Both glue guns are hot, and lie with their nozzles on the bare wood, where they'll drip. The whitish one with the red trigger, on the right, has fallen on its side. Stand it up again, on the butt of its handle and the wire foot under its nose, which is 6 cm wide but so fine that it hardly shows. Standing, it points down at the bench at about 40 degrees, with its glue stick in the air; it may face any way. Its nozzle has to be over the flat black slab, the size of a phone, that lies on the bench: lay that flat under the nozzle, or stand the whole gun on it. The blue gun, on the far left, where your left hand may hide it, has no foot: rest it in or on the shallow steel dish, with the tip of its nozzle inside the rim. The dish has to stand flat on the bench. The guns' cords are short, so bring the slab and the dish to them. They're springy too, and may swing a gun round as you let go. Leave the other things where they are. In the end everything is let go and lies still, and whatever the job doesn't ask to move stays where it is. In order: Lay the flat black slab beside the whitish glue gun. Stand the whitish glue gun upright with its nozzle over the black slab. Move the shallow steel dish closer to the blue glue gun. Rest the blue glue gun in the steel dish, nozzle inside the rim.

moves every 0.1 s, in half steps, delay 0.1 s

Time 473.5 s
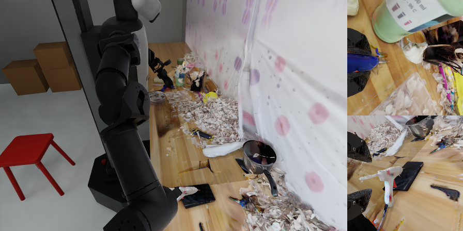C538 R502654329536564568433568472053e468567341 L499687590559579482471500404031e392594571

hold
hold
L493468488500506502490
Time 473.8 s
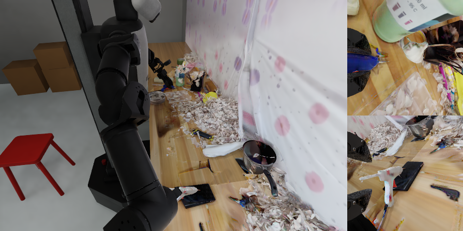C538 R502654329536564568433568472053e468567341 L499687590559579482471500404031e391594571

L485432477502510504490
L473418442508528506490
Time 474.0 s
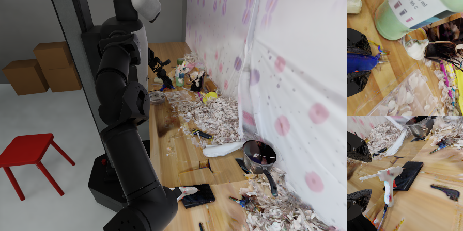C538 R502654329536564568433568472053e468567341 L497684588557580480469499405031e390591572

L455428411511542513490
L438456390511556519490
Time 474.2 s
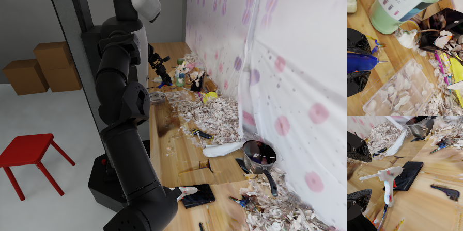C538 R502654329536564568433568472053e468567341 L493676581552582477459501409031e387585574

L438474386513566521490
L437484384513568523490
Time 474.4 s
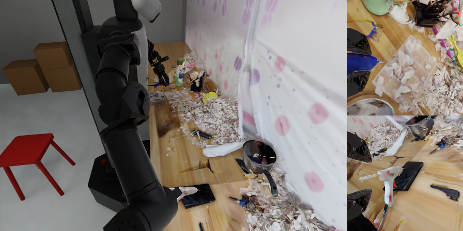C538 R502654329536564568433568472053e468567341 L487673571540587471441501419031e386578577

L435486380513568523490
L437502384511562521490
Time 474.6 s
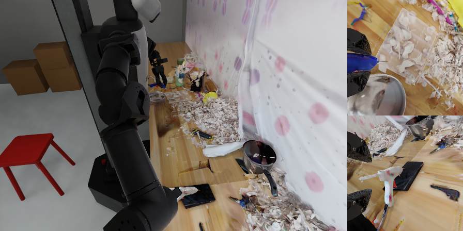C538 R502654329536564568433568472053e468567341 L480672560526591468424499436031e390571583

L438516388509558521490
L455532419505538514490
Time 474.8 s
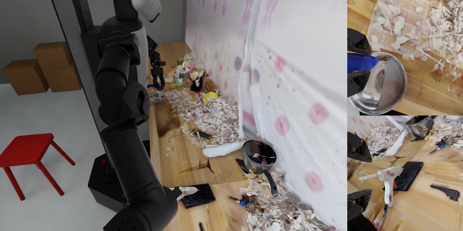C538 R502654329536564568433568472053e468567341 L474672549512594469412495453031e397568589

L471540442502522508490
L486528473502510504490
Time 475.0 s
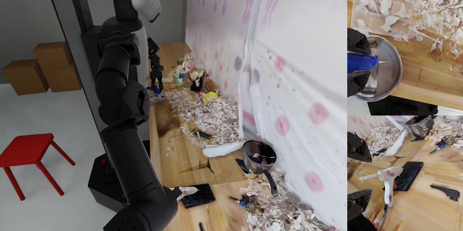C538 R502654329536564568433568472053e468567341 L470676542505595469408493463031e406567594

L495508490
hold
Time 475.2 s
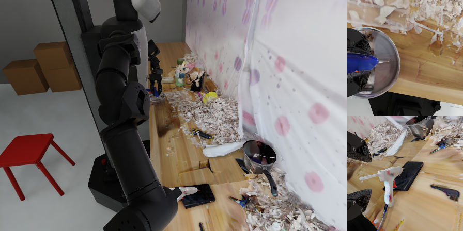C538 R502654329536564568433568472053e468567341 L468678540502595470407491465031e410567596

hold
hold
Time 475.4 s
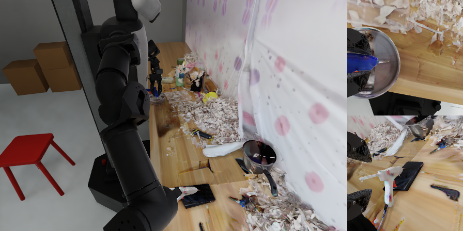C538 R502654329536564568433568472053e468567341 L469678540502595470406492466031e410567596

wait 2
L502508500
L502518500
L500524502498500498490
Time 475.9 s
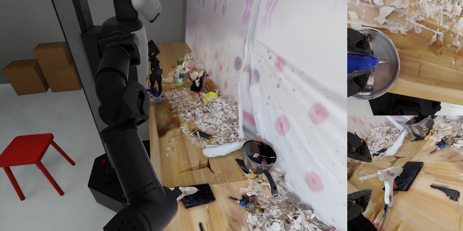C538 R502654329536564568433568472053e468567341 L469679540503595470406492466031e411568596

L500522502
L498514502500498500516
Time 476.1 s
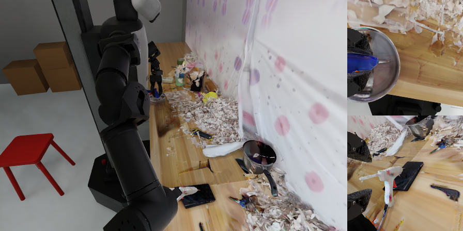C538 R502654329536564568433568472053e468567341 L469682540504595469406493466031e412568596

L498506500500500500516
L500502500500500500514
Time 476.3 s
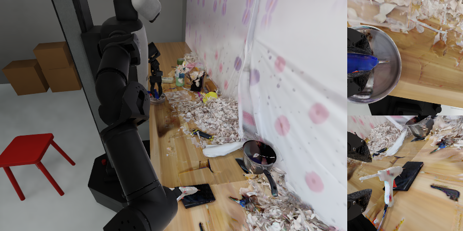C538 R502654329536564568433568472053e468567341 L469683540504595469406493465035e412568596

L500502500500500500506
hold
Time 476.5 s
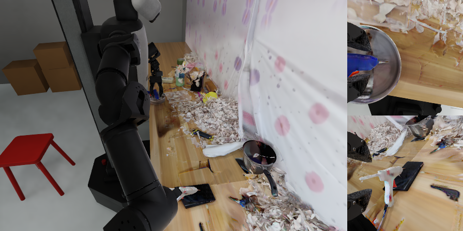C538 R502654329536564568433568472053e468567341 L469683540504595469406493466044e412568596

hold
hold
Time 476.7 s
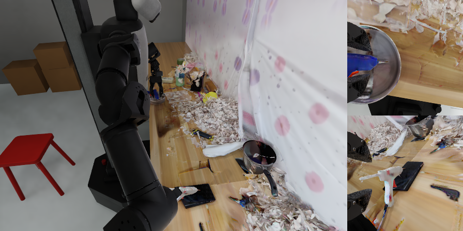C538 R502654329536564568433568472053e468567341 L469683540504595469406493466045e412568596

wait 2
L500474504
L502448508
L505428510
